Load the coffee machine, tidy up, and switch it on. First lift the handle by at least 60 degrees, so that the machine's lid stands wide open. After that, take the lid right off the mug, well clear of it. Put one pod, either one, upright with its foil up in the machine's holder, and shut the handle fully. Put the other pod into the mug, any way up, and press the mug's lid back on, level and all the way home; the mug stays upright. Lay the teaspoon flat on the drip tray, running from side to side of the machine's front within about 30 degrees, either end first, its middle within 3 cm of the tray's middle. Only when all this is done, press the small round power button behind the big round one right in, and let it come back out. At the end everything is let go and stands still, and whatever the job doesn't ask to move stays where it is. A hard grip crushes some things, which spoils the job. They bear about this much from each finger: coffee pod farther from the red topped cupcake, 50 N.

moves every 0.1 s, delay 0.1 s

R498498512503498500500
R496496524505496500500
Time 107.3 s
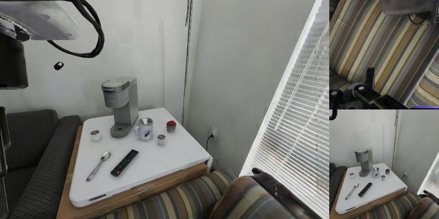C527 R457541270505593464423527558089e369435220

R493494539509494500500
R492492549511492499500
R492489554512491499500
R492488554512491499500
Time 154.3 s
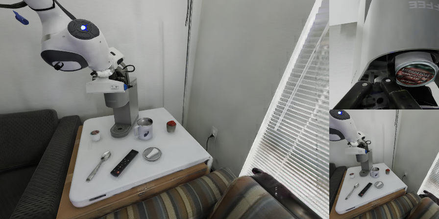C527 R437555415489570571401500484049e412458277

R499498499500500501510
hold
R499501498
R499502497
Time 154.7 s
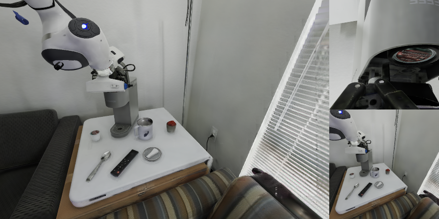C527 R437554415489570571401500485059e412457276

R499502497
R500502498
R500502498
R500502498
R500502498
R501496493
R502489488
R502482482499500499500
R502476478
R502467469494500499500
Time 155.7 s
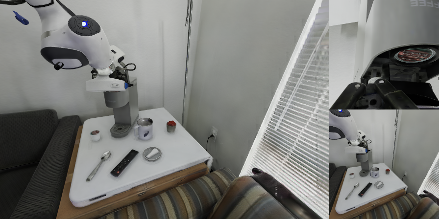C527 R438552413489570570401500484059e411455275

R502460461490500498500
R503461460488500498500
R501464462489501497500
R498476474492501498500
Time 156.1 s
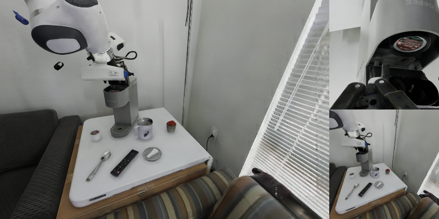C527 R440542404488575565401499484059e404448268

R496489484495501498500
R495498493
R496503498
R496503501
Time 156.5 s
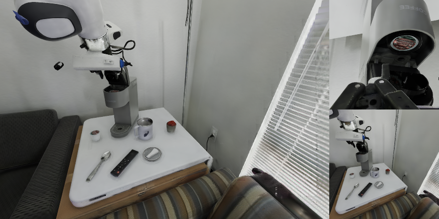C527 R440538399490579561401499485059e399444263

R497501502
R498499503
R499498502
R501498502
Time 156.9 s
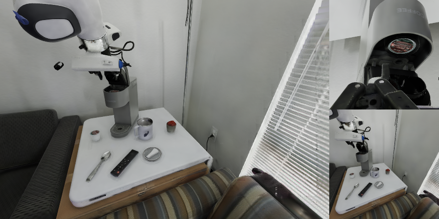C527 R439538399490579560401499484059e399444264

R502498502
R502498502
R502499502
R501499502
R501499502
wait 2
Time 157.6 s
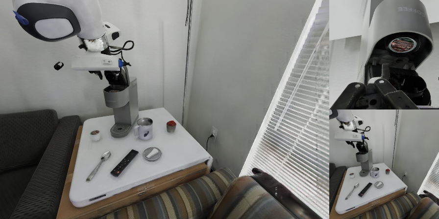C527 R439538399490579560401500485059e399444264

hold
hold
R499490503500504500489
R497481506500509500489
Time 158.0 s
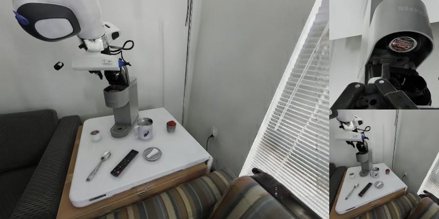C527 R439538399491579560401500485058e398444264

R494464509500516500472
R491451512500521500480
R489442514500525500462
R490438516499526501471
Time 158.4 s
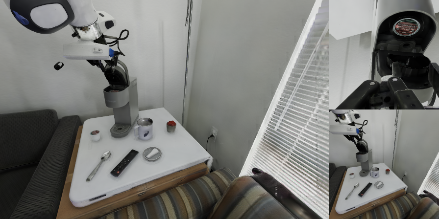C527 R438528403501580561400501501033e395442263

R495452524499522501473
R500467532499516502482
R505484533498511502491
R510497540497507502500
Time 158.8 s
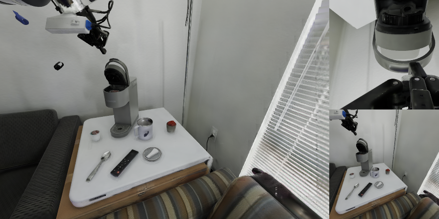C527 R435511410515578561402501522001e390441262

R512506547497504502500
R512510548497501502500
R512511552497500502500
R512511554497500501500
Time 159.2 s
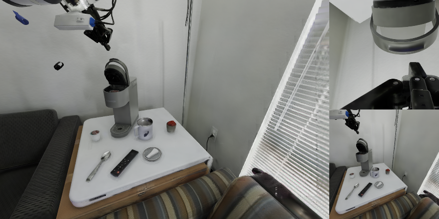C527 R436509420517578560403501526000e393446270

R511510548497500501500
R509518538
R508526528
R508533516
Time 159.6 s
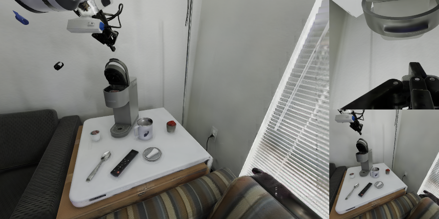C527 R437511432516579560403500526000e396453280

R507537507
R505530491
R503523478
R500520465
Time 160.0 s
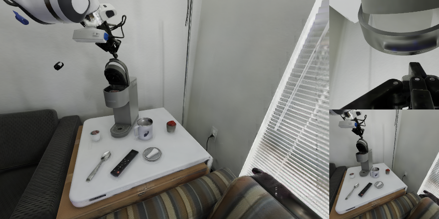C527 R438520434516580559403500526000e397456283

R499518454
R498520447
R497524444
R496529445
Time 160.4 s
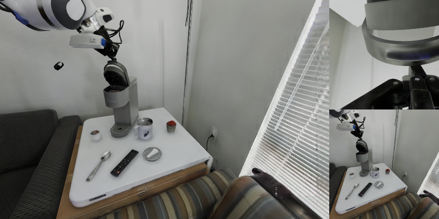C527 R438524427517579559404501526000e396452279

R495533448
R495534455
R495532461
R496519472493498502500
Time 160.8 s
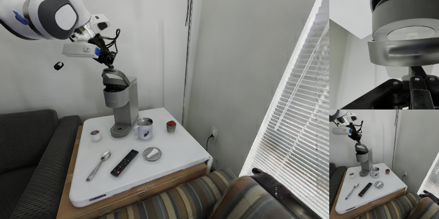C527 R437532416517579559404501527000e395448274

R497507480489498504500
R499494487482498506500
R500486492476498507500
R499485495473498508500
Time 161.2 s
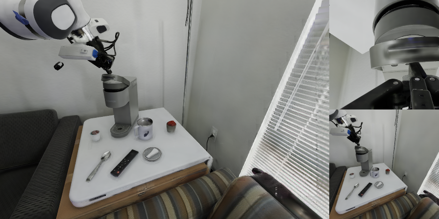C527 R436534411515585550404501527000e394447272

R498488497472498508500
R498500499475498508500
R500510501479499507500
R501521498482499506500
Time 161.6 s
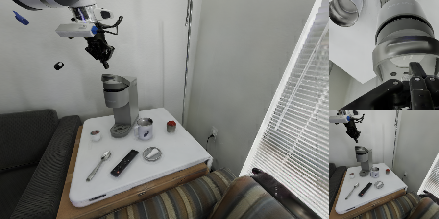C527 R435528407509596527404501527000e395449275

R502527495484499505500
R501529492485499505500
R500529491486499505500
R499526491489500504500
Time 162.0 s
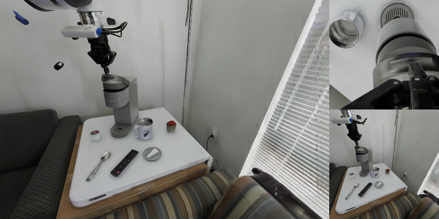C527 R435534405505599513404501526000e398455281

R499524493492500503500
R499523493494499502500
R499522493496499502500
R499518494496499502500
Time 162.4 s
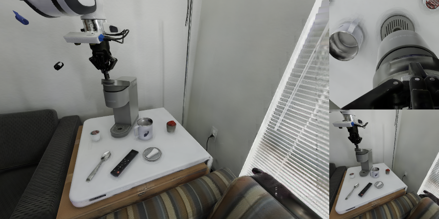C527 R435540404503600508404501527000e399457284

R499520494497499502500
R499523494497499502500
R499523494497499502500
R499525494497499502500
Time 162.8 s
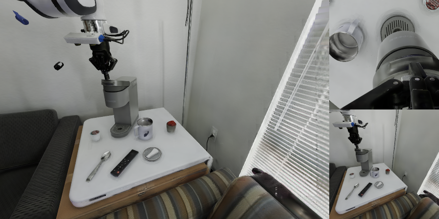C527 R435540404503600507404501527000e399457284

R500526494497499502500
R500527495497499502500
R500528495497499502500
R500529495497499502500
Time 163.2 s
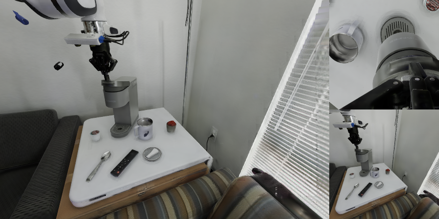C527 R435541403503600507404501527000e399457284

R500529496
R500528496
R500526496
R500525497
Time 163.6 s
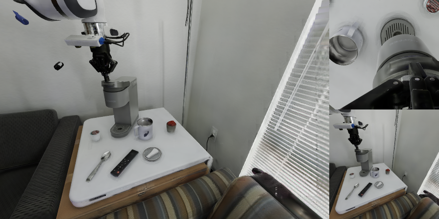C527 R435542403502600506404501527000e399458284

R500524497
R500523497
R500522497
R500521497
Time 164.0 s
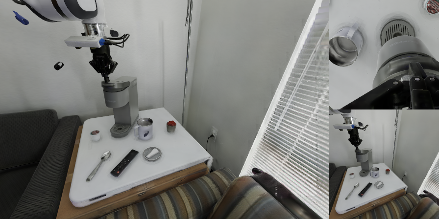C527 R435543403502600506404501527000e399458285

R500519498
R501512499
hold
hold
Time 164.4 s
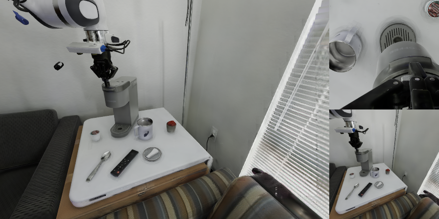C527 R435548402502600504404500526000e399459285

hold
R500490492
R499480484
R497481469
R494483455
R492484447501499500500
R484496451503500500514
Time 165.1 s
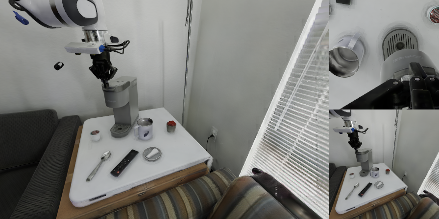C527 R435549397502600503404501527000e399456282

R476507459505500500514
R470517466507501500511
R467522480508502500520
R467522493508503500517
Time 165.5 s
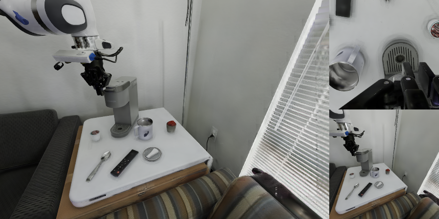C527 R431555388504600507404502526016e396450276

R468521504508504499514
R475511506506503499505
R477512512506503498517
R478515516507503498517
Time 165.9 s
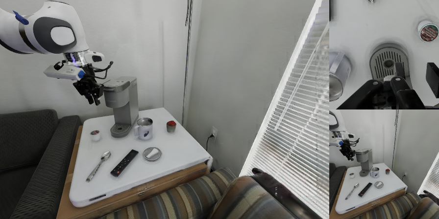C527 R422565388504599514404500528033e394449276

R478521520508504497515
R482516517506503498506
R483519517506503498515
R485521518506503498515
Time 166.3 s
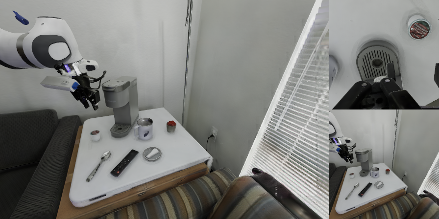C527 R415574392506598520405500530051e394452280

R484524520507504497512
R488518517505503498500
R489522516504503498510
R493522515504503498510
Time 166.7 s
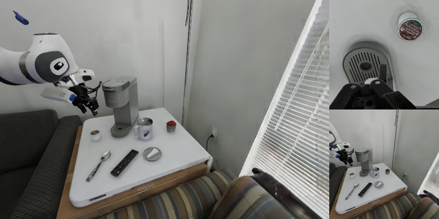C527 R410584396508597524405499532066e393456285

R496521515504503498508
R497519515504502498500
R499511514503502498500
R501506514502502498500
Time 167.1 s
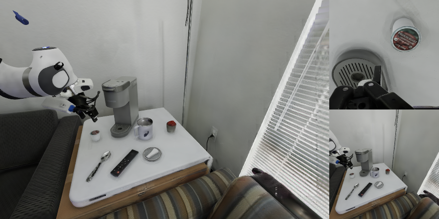C527 R407594397509596527406499533075e391461290

R503503514502502498500
R504501514502502498500
R504500514
R504499513
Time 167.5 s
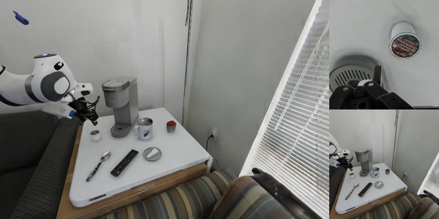C527 R407598397509596527406500533075e391464293

R503498513
R503498513
R503498513
R504495513
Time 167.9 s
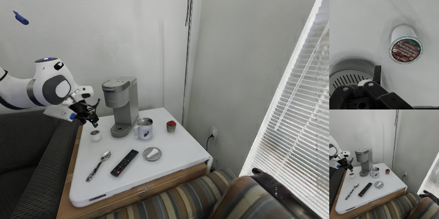C527 R406601398509596527406500533075e390466294

R504493512
R504490512
R504488512
R504488512
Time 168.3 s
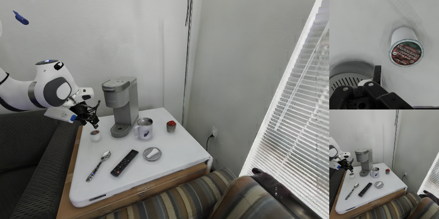C527 R406603398509596527406500533075e390467295

R504488512
R503490510
R502493505
R501497501
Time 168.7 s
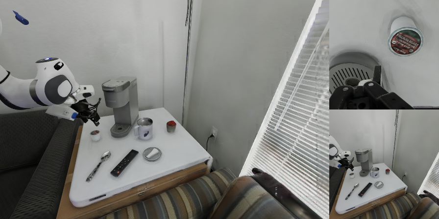C527 R407600401511595529406500534075e390467295

R501499498
R501500497
R500500497
R500500498
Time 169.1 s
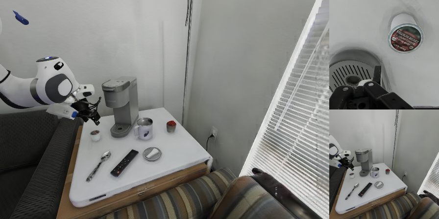C527 R407600401511595529406500535075e390467295

hold
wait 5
R500509499501500500500
R500519498502500500500
R500527498503500500500
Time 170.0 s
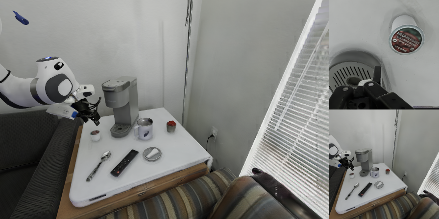C527 R408601401511595528406501535075e390467296

R500531499504500500500
R500531500504499500500
R500526501504499500500
R500521503504499500500
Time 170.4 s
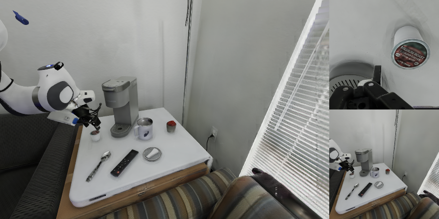C527 R408608399512595528406501535075e389471298

R500516505504500500500
R500514506504500500500
R500514506504500500500
R500514506504500500500
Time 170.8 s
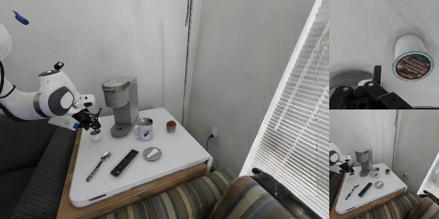C527 R407612399512595529406501534075e389473300

R501514506503500500500
R501511506503500500500
R501508507503500500500
R501506507504500500500
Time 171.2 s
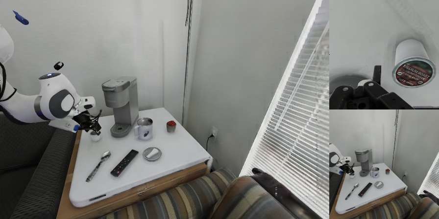C527 R407614398512595529406501534075e388475301

R500505507504500500500
R500505506504500501500
R500505505503500501500
R501505504
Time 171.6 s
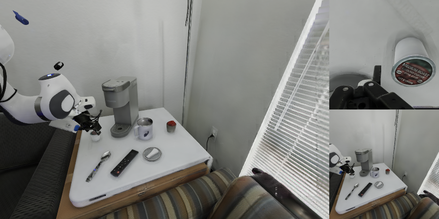C527 R407614399512595530406501534075e388475301

R501504503
R501502502
hold
hold
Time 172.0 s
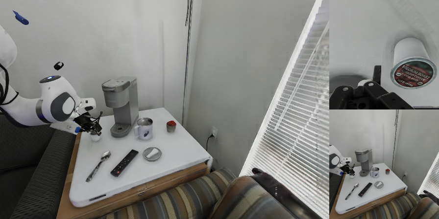C527 R407616400512594532406500534075e388477302

hold
hold
hold
hold
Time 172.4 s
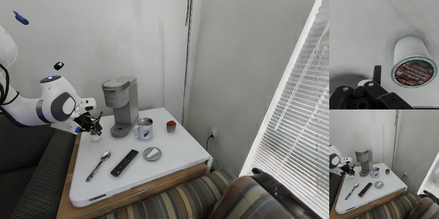C527 R408616400512594532406500535075e388477302

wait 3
R499499499500500500460
R499499499500500500460
R499499499500500500460
R499499499500500500460
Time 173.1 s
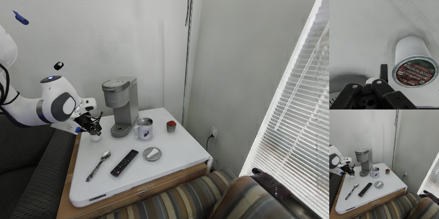C527 R408616400512594532406500535058e388477302

R499499499500500500460
R499499499500499500460
R499499499500499500460
R499499499500499500460
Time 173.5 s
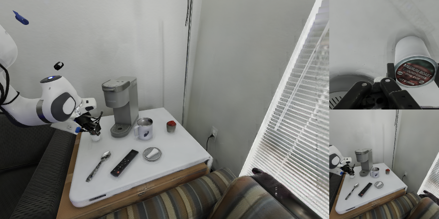C527 R408616400512594532406500535049e388477302

hold
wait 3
R500487499
R500474499
R504453495
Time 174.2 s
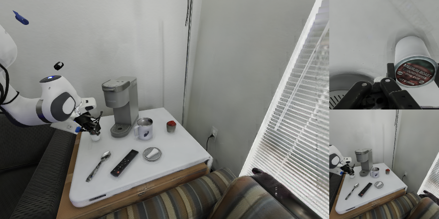C527 R408615401512594532406500534049e388476301

R507436490
R519432475
R528434462497501500490
R534450454496501500490
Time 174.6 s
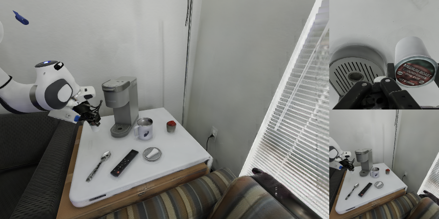C527 R411599401512593535406499534049e390466295

R534466451496500500490
R532478452496500500490
R521487463496500501490
R522488469e514484476
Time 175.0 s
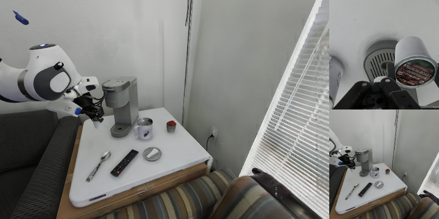C527 R422587389512593534406500534049e394456284

R525485474
R532483474
R528485478
R531484484
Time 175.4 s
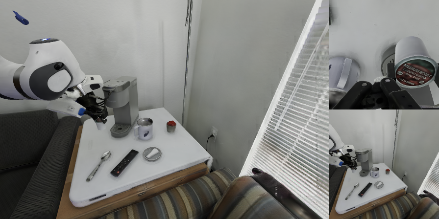C527 R430584382512593534406500534049e398452278

R532482491
R537480495498500501490
R530484498
R532483508
